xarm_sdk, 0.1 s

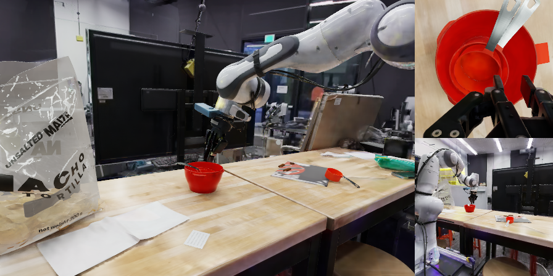R 664 88 111, 20 24 -95, 96 -25 14, 28. Camera -7 616 330, 78 -60 -17, -60 -80 4
arm.set_servo_cartesian([664.1, 87.6, 111.1, 171.8, -16.2, 77.7])
arm.set_gripper_position(267)

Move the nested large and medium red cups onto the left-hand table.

arm.set_servo_cartesian([667.8, 94.9, 85.6, 172.0, -16.6, 76.2])
arm.set_gripper_position(270)
